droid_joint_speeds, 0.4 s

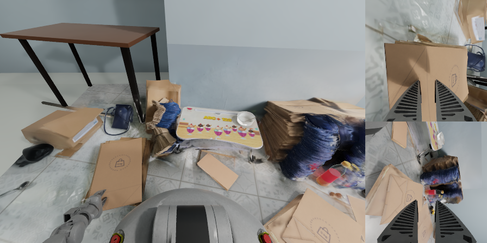R joints -147 -1 16 -123 -44 4 -31, 43 -476 390, 76 -44 -49, 33 -39 86, 43. L joints 66 8 -27 -65 -93 19 7, 401 476 104, 70 14 -70, 69 13 71, 35. Base. Camera 45 26 975, 75 0 -66, 0 -100 0

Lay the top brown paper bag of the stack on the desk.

[0.00, 0.00, 0.00, 0.00, 0.00, 0.00, 0.00, 0.64, 0.11, -0.03, -0.01, -0.08, -0.01, 0.01, -0.03, 0.70, 0.000, 0.000, 0.000]
